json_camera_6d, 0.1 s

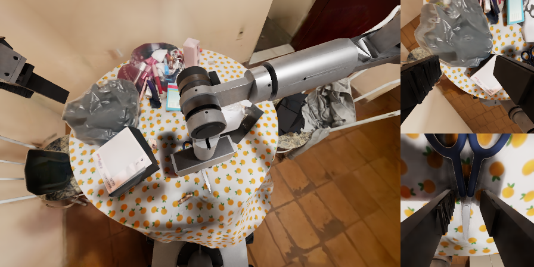R 7 107 450, 0 40 92, 94 -30 13, 36. L -333 -87 286, 4 22 98, 98 16 -8, 72. Base. Head 0 66. Camera 472, 0 -41 -91
{"right": {"position": [0.007, 0.107, 0.450], "rotation": [-0.329, -0.867, 0.375, 0.944, -0.300, 0.135], "gripper": 0.036}, "left": {"position": [-0.333, -0.087, 0.286], "rotation": [0.168, -0.964, 0.206, 0.985, 0.156, -0.076], "gripper": 0.072}, "base": [0.000, 0.000, 0.000], "head": [-0.001, 1.152]}

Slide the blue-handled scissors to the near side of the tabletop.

{"right": {"position": [0.007, 0.107, 0.450], "rotation": [-0.329, -0.867, 0.375, 0.944, -0.300, 0.134], "gripper": 0.029}, "left": {"position": [-0.333, -0.087, 0.286], "rotation": [0.169, -0.964, 0.206, 0.985, 0.156, -0.076], "gripper": 0.072}, "base": [0.000, 0.000, 0.000], "head": [-0.001, 1.153]}
